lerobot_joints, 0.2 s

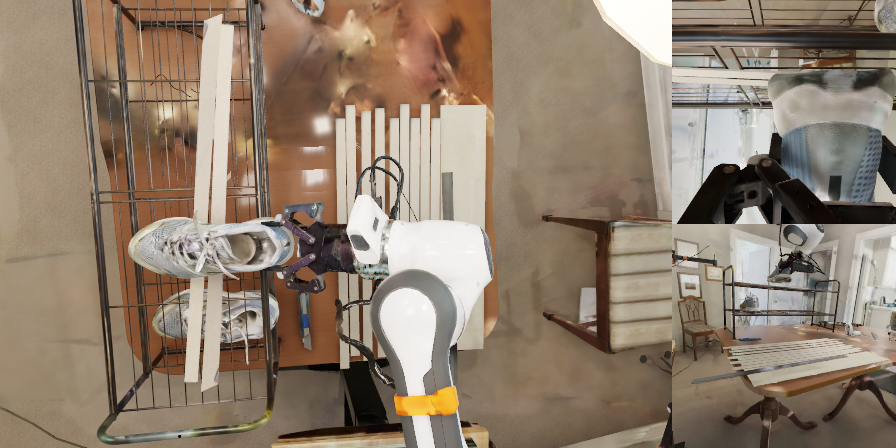R joints 11 30 -7 -81 67 102 -107, 691 289 401, -3 88 -48, -100 -2 1, 69. Camera 792 244 1122, -9 -9 -99, 0 -100 9
{"j1.pos": 11.0, "j2.pos": 30.1, "j3.pos": -6.9, "j4.pos": -80.8, "j5.pos": 66.6, "j6.pos": 101.5, "j7.pos": -107.2, "grip.pos": 77}

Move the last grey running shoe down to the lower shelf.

{"j1.pos": 8.0, "j2.pos": 29.1, "j3.pos": -7.5, "j4.pos": -81.7, "j5.pos": 65.5, "j6.pos": 98.2, "j7.pos": -109.6, "grip.pos": 33}
